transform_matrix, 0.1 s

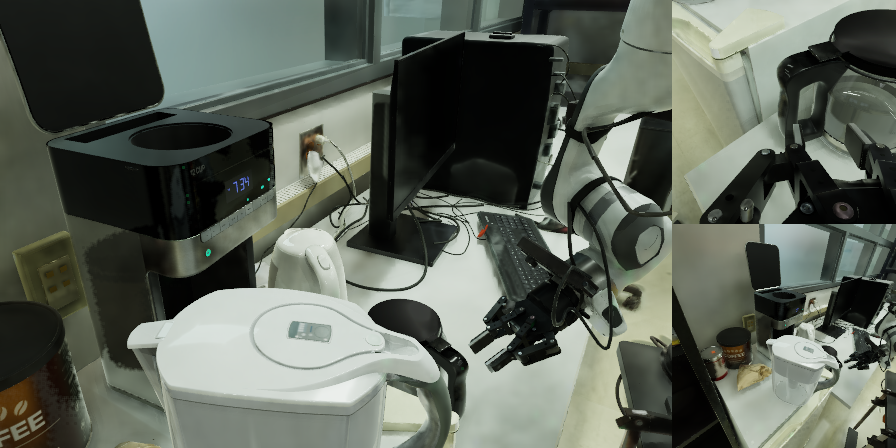R 407 -154 123, 67 54 -51, 61 -79 -4, 42. Camera 407 512 654, 31 -84 -44, -94 -35 0
matrix: 0.422 0.608 0.672 0.407 0.285 -0.793 0.538 -0.154 0.861 -0.036 -0.508 0.123; gripper: 0.042

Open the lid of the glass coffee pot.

matrix: 0.517 0.477 0.711 0.405 0.277 -0.879 0.388 -0.152 0.810 -0.004 -0.587 0.155; gripper: 0.083
